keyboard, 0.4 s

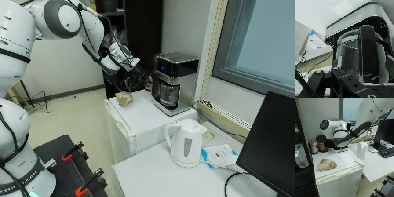R 22 406 889, 70 71 -12, 15 2 99, 70. Camera 576, 0 50 87, 100 0 0

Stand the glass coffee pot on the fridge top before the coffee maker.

> d7 f7 x4
